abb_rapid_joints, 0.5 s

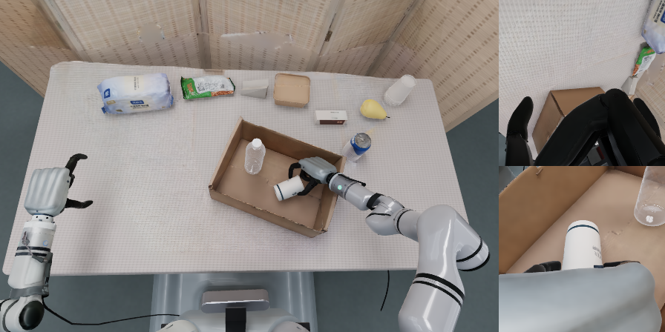R joints 51 -80 -4 -66 -93 34 38, 415 -184 45, -40 57 -71, 91 36 -23, 57, tips -1 95 125, -13 139 143, -18 80 87, -32 84 75, -49 86 65. L joints -12 -53 -6 -113 75 79 15, 358 386 230, 42 -54 -73, 89 10 44, 103, tips 26 68 140, 39 159 143, 31 82 79, 47 86 69, 60 82 57. Camera 148 4 969, 33 -4 -94, 2 -100 4
T_ROB_R: MoveAbsJ [51.2,-80.0,-3.6,-66.4,-93.4,33.7,38.3], vmax, fine, tool0;
T_ROB_R: g_MoveTo 57.4;
T_ROB_R: Set_thumb [-1.3,95.0,124.8];
T_ROB_R: Set_index [-12.9,139.3,143.4];
T_ROB_R: Set_middle [-18.1,80.1,87.1];
T_ROB_R: Set_ring [-32.4,84.0,75.3];
T_ROB_R: Set_little [-49.1,86.1,64.9];
T_ROB_L: MoveAbsJ [-12.0,-53.4,-6.1,-113.1,74.8,78.6,15.0], vmax, fine, tool0;
T_ROB_L: g_MoveTo 103.0;
T_ROB_L: Set_thumb [25.8,67.9,139.7];
T_ROB_L: Set_index [38.7,158.6,142.9];
T_ROB_L: Set_middle [31.1,82.1,78.9];
T_ROB_L: Set_ring [47.2,85.9,68.9];
T_ROB_L: Set_little [59.8,81.7,57.5];

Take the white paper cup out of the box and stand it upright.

T_ROB_R: MoveAbsJ [49.8,-72.9,0.2,-77.1,-86.6,32.4,27.1], vmax, fine, tool0;
